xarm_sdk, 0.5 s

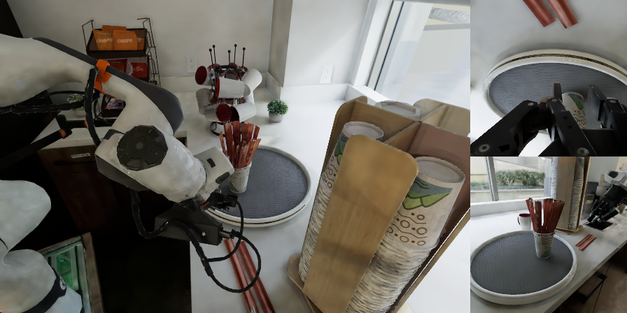R 452 -104 164, 48 27 -83, -64 76 -13, 30. Camera 251 -504 633, 43 70 -57, 85 -53 0
arm.set_servo_cartesian([452.4, -103.8, 164.3, -171.1, 32.4, -135.0])
arm.set_gripper_position(303)

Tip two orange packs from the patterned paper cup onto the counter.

arm.set_servo_cartesian([459.4, -28.0, 206.4, -167.3, 37.8, -150.9])
arm.set_gripper_position(354)
